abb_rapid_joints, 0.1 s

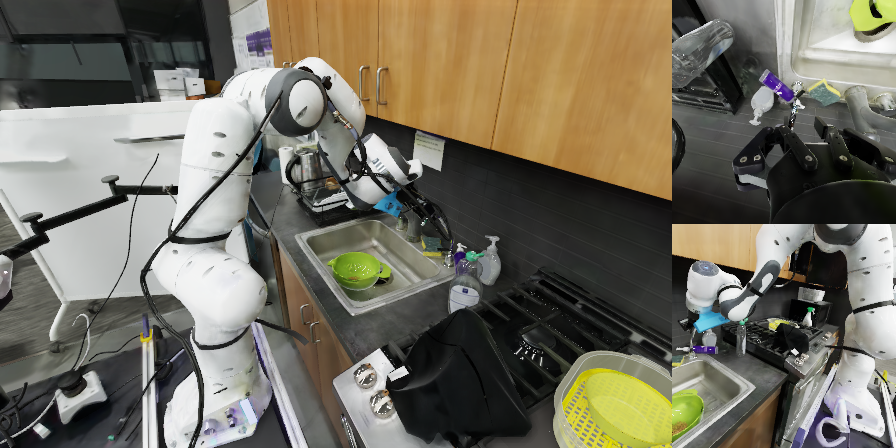R joints 23 20 -7 -115 -58 159 68, 687 185 336, 59 -18 -78, 6 98 -18, 50. Camera 3 -517 834, 39 79 -48, 88 -47 -5
MoveAbsJ [22.9,20.3,-6.7,-114.5,-58.1,158.9,68.1], vmax, fine, tool0;
g_MoveTo 50.2;

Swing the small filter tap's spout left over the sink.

MoveAbsJ [23.0,25.3,-3.5,-107.3,-50.5,156.2,66.9], vmax, fine, tool0;
g_MoveTo 50.4;
